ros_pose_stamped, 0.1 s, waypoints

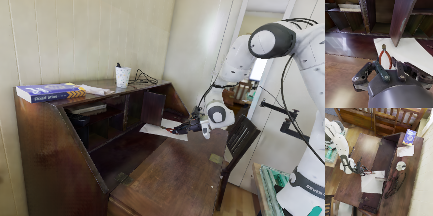R 562 -262 32, 85 9 -51, 11 -99 0, 49. Camera 359 601 461, 32 -89 -32, -91 -38 17
pose: {position: {x: 0.5615, y: -0.2616, z: 0.0325}, orientation: {x: -0.868, y: -0.045, z: -0.494, w: 0.028}}
gripper: {position: 0.0489}

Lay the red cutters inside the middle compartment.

pose: {position: {x: 0.5736, y: -0.2354, z: 0.0427}, orientation: {x: -0.866, y: -0.039, z: -0.497, w: 0.022}}
gripper: {position: 0.0085}
